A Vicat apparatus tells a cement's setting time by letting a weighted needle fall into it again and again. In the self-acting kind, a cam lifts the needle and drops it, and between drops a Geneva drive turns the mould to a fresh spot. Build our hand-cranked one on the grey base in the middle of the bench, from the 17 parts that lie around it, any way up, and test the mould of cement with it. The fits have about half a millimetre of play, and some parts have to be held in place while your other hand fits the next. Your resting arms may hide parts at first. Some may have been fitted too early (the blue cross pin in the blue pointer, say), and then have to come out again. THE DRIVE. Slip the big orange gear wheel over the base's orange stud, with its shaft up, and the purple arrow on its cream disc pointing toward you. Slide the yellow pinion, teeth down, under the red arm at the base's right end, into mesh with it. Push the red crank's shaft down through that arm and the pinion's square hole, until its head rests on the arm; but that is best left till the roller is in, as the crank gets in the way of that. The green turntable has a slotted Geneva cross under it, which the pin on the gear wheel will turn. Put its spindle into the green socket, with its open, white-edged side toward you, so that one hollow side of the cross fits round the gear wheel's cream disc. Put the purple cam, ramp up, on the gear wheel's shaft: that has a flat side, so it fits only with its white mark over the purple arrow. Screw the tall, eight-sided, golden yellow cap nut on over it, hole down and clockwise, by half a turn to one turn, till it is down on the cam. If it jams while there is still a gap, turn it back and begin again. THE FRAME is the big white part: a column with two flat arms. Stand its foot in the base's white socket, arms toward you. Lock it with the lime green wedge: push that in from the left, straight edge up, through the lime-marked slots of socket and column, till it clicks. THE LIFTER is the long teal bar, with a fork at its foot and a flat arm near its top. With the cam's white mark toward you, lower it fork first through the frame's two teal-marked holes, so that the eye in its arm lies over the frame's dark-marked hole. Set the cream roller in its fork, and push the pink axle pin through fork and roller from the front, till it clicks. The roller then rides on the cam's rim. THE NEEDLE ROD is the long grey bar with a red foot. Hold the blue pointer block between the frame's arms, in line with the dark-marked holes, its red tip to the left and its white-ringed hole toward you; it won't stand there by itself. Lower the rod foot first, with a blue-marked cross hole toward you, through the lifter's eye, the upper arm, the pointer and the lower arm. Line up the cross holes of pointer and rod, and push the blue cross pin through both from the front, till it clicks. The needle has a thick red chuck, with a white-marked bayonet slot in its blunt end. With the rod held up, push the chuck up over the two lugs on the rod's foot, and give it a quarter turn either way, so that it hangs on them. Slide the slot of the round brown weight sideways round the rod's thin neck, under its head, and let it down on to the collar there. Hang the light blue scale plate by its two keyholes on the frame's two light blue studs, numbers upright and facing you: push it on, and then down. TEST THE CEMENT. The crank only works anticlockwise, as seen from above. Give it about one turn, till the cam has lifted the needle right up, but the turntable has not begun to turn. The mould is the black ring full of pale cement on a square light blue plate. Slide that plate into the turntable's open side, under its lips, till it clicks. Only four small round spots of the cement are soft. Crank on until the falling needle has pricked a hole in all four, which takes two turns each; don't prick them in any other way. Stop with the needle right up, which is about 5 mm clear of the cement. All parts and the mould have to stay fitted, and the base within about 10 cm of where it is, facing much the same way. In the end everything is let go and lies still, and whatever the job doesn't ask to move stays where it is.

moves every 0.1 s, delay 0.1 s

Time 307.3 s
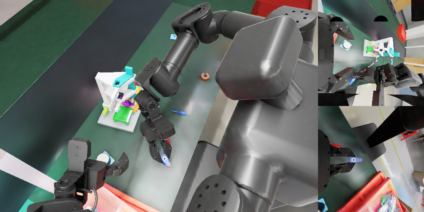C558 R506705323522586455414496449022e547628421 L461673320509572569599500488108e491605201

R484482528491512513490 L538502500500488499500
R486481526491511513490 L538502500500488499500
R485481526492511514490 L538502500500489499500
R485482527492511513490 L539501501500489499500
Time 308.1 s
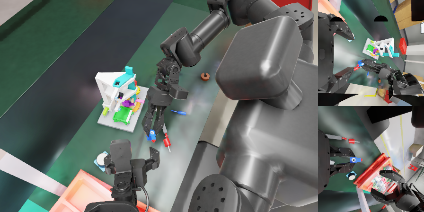C558 R492689343471569434414451486022e578622437 L480674321492572569599499512108e499597196

R488485526493510512490
R489488523494509510490
R492490517495507508490
R495496511498504504490
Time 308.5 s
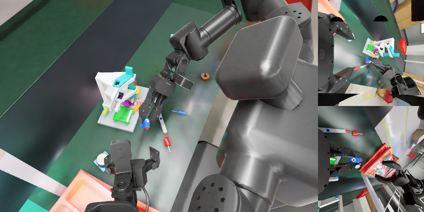C558 R487683351453556432422437502022e588620438 L480674321492571569599499512108e499597196

R496496509498503503490
R495494509497504504490
R495495510497504504490
R497496507498503503490
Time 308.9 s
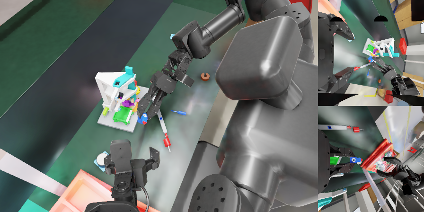C558 R485681354447551433426434508022e591620438 L480674321492571569599499512108e499597196

R497497507499502503490
R497496507499502503490
R496497507498503503490
R496497507498503503490
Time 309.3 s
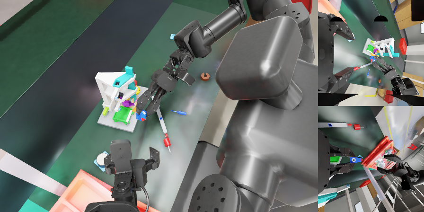C558 R483679356442547433429431512022e592619438 L480674321492571569599499512108e499597196

R499499504
R500500503
hold
hold
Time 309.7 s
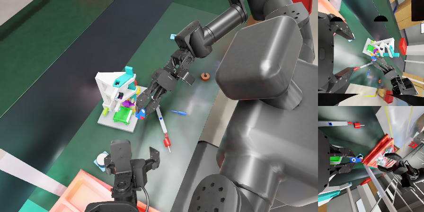C558 R483679357441546434430430514022e593619438 L480674321492571569599499512108e498597196

L502498506502498493460
L503496512504496486460
L500495515505496484460
L499495515506496485460
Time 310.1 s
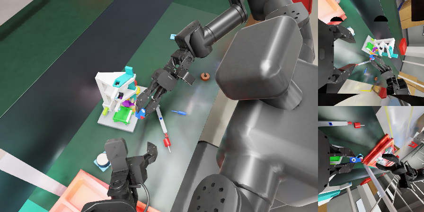C558 R483679358441546434430430514022e593619438 L482673325501569573597482516071e496601197

L499495515506496485460
L501497514505496484460
L500497514505495484472
L501497514505495483486
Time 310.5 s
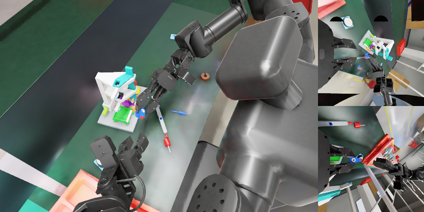C558 R483679358441546434430430514022e593619438 L483671331511561579589459519025e492606200

L502497514505496483495
L501496514505496484500
L501498515505496485500
L501499514504497487500
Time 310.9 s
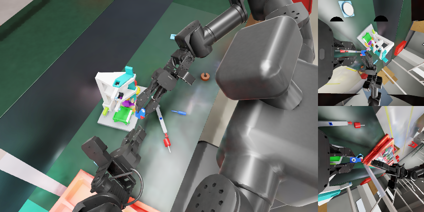C558 R483679358441546434430430514022e593619438 L484669337520551584576438520021e489611203

L501501508502498492500
L500502507
L501504507
L501503507
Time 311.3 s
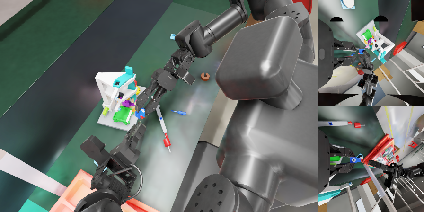C558 R483679358441546434430430514022e593619438 L485669341522548585571432520021e487614205

L500504506
L501503506501500499500
L501504506
L501504505
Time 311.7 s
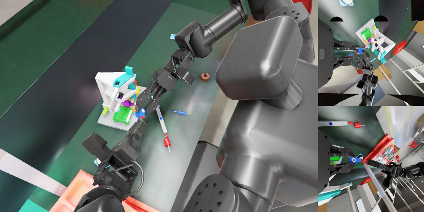C558 R483679358441546434430430514022e593619438 L485671343522547585570432519021e486617206

L500502503
hold
hold
hold
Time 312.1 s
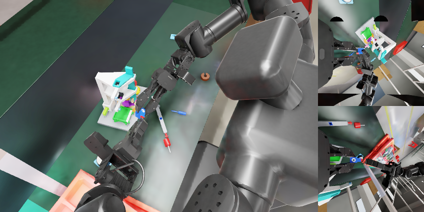C558 R483679358441546434430430514022e593619438 L486672344522547586570431519021e485619208

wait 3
L501503506499499500500
L502506512
L503504511
L502504508
L501504507
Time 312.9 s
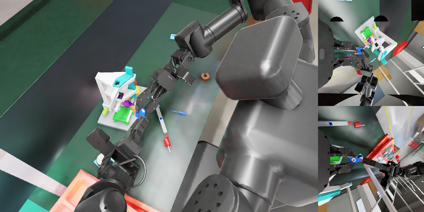C558 R483679358441546434430430514022e593619438 L486673348522547585570431520021e483622210

L502504507
L501504506500500499500
L501503504
L501503504
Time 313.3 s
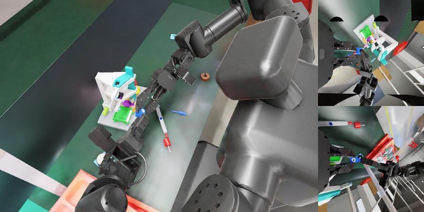C558 R483679358441546434430430514022e593619438 L487675351522547585570431520021e482625212

L502504505
L502504505
L501502502
hold
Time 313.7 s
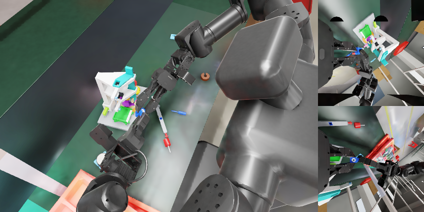C558 R483679358441546434430430514022e593619438 L487676353522547585569431520021e482626214

hold
hold
L500500499500500500479
L500500500500500500479
L501500500500500500487
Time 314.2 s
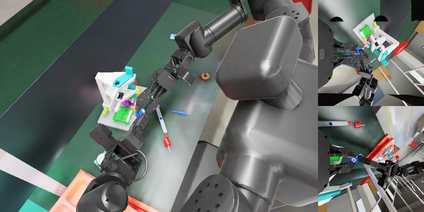C558 R483679358441546434430430514022e593619438 L487676353522547585569431520008e482626214

L500500500500500500493
L500500500500500500493
L501500500500500500493
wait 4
R500500499500500500514
R500500499500500500511
R500500500500500500509
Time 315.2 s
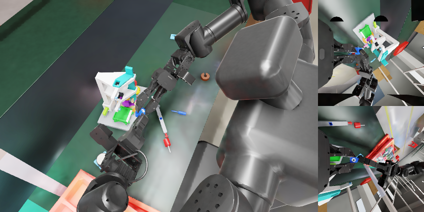C558 R483679358441546434430430514025e593619438 L487676353522547585569431520008e482626214

hold
hold
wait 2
R506495507
R512490513
